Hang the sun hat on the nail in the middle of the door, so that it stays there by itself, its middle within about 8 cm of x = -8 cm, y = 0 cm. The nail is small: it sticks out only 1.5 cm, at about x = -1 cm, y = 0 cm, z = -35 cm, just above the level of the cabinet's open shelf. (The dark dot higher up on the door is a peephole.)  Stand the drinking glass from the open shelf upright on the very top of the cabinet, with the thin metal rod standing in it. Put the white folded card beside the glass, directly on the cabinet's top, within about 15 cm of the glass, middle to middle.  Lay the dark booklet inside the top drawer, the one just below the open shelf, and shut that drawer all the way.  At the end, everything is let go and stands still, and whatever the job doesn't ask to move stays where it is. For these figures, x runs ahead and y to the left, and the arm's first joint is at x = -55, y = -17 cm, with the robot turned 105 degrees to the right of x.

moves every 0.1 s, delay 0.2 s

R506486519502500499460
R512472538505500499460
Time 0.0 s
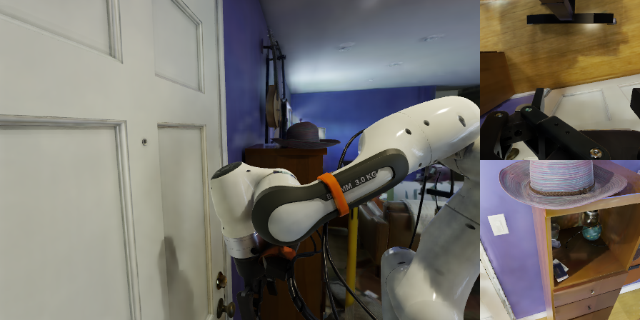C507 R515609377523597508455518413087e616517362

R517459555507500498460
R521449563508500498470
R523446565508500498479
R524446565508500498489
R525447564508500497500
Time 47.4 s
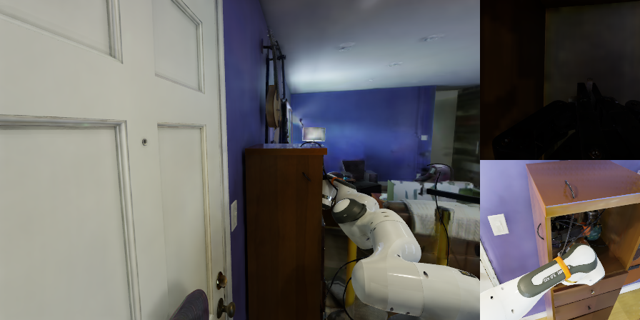C507 R543573579407463503504498600006e606592458

R498498498e501497500
hold
R500502499
R500503499
R500502499
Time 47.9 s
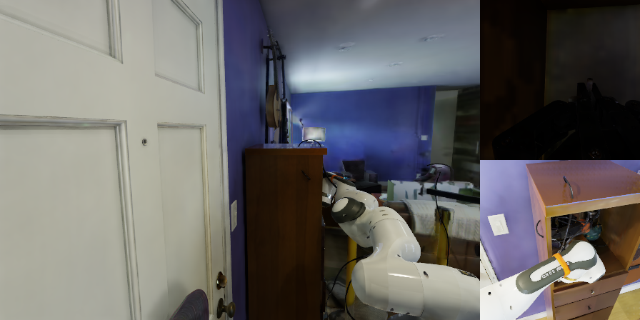C507 R542571579407464502504497600006e606590458

hold
hold
R502499499
R502499499
R502499500e500502500
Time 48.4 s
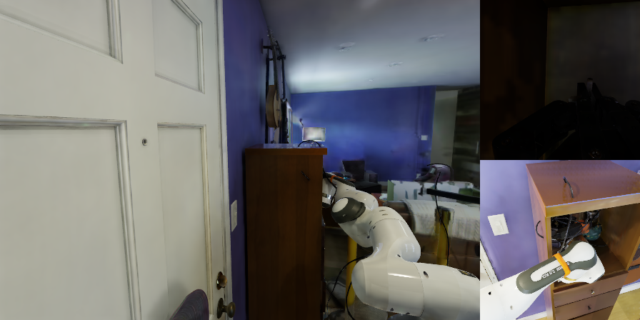C507 R541572578407464502503497600006e606590458

Re498503500
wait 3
R498509500501500499493
R497518500501500497493
R495527499501500496493
R494534499501500495493
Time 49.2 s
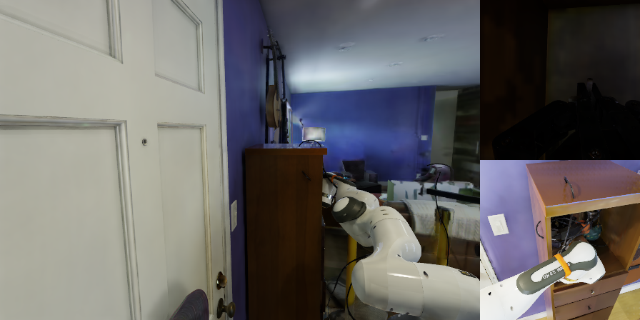C507 R542571578407464502503497600006e607590458

R494538499501500493493e494514501
R494539500502500492493e493514501
R493537501502500491493e492513501
R493534502502501490493e492511501
R498525506500502493493e493508501
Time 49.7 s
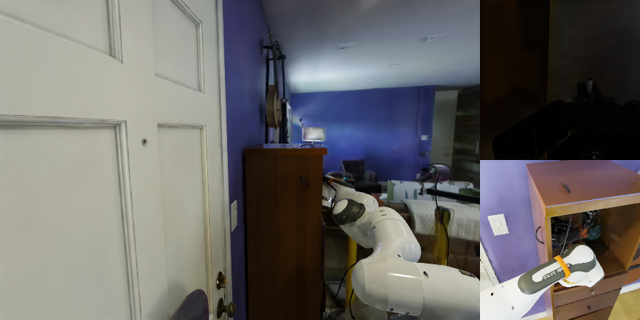C507 R539583576404473500501495600006e607592458

R503517509499503496493e494506501
R503511509499503498493
R501507508500503498493e494504501
R506508511499505496493e504490499
R511509514499507493493
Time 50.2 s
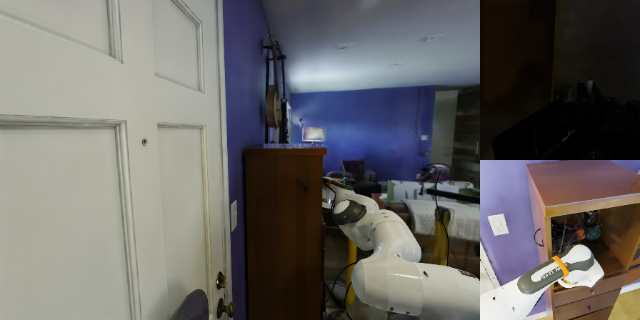C507 R539588576403477499500494600006e607593458

R515509514499508491493
R516505513500509489493
R518503507499507489493
R519503502498505489493
R519504497496502490493
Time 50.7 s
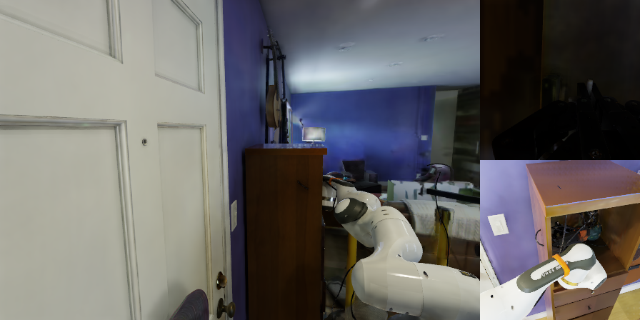C507 R543590580401484505506495600006e610590457

R518505494495501490493
R517506493495501490493
R517506492494500490493
R518506491494500490493
R519506490494499491493
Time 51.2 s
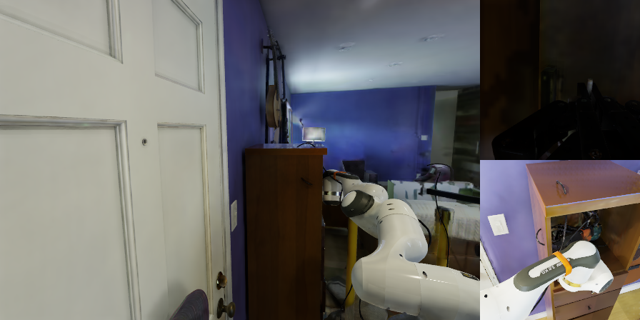C507 R551590579401494508508496600006e616581455

R520505489495499492493
R520505488496499493493
R521505486497498493493
R521505485497498494493
R522505485497498494493
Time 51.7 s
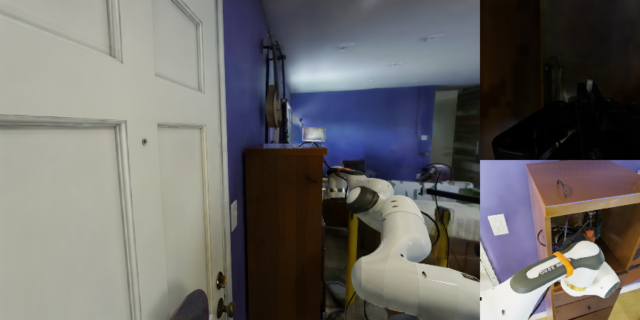C507 R558590578400500509509498600006e620577453

R521504486497498494493
R514504488497498495493
R508504490497498496493
R502504491497498496493
R499504492497498497493
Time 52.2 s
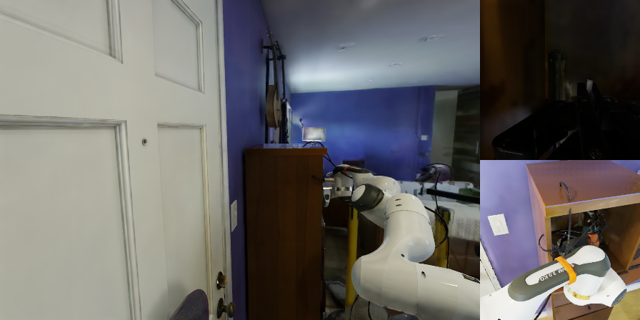C507 R565590576400503509509498600006e623575452

R497506493497498497493
R495507494497498497493
R494508496498499497493
R494508497498499497493
R495507498499499497493
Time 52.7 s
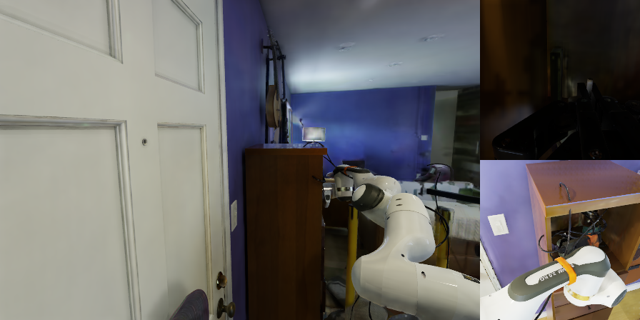C507 R565591575400504508508499600006e623575452

R496505499
R496503499
R497502499
R497502499
R497502499
R497502500499500498520
R498502500499500499520
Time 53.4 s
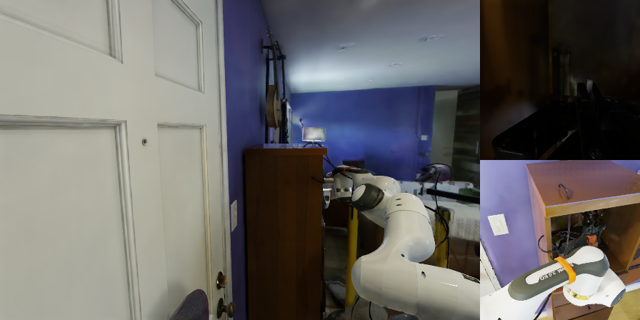C507 R564593575400505507507500600006e623575452

R499501500499500499518
R500501500499501500509
hold
hold
R501499502
